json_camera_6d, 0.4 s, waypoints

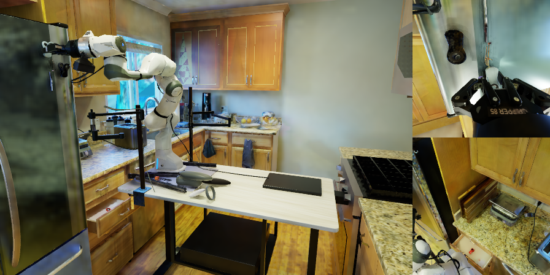R -694 -377 1177, -99 4 13, -12 12 -99, 33. Camera 578, 0 -98 -20
{"arm": {"position": [-0.694, -0.377, 1.177], "rotation": [0.056, 0.992, 0.116, -0.122, 0.122, -0.985], "gripper": 0.033}}

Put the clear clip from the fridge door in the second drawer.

{"arm": {"position": [-0.642, -0.375, 1.186], "rotation": [0.095, 0.991, 0.096, -0.151, 0.110, -0.982], "gripper": 0.000}}
